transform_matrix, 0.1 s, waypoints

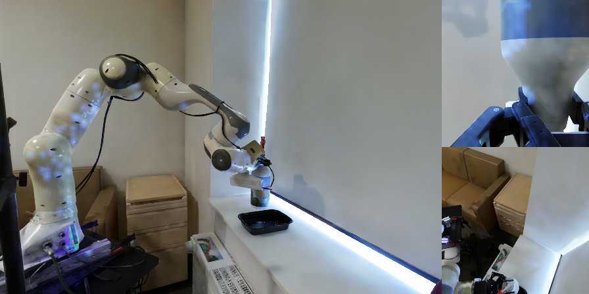R 555 -550 328, 98 -11 -18, 11 99 -1, 44. Camera -383 -814 522, 89 44 -13, 45 -89 2
matrix: -0.180 0.108 0.978 0.555 0.006 0.994 -0.108 -0.550 -0.984 -0.013 -0.180 0.328; gripper: 0.044

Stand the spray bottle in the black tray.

matrix: -0.171 0.160 0.972 0.545 0.031 0.987 -0.157 -0.591 -0.985 0.003 -0.173 0.304; gripper: 0.005
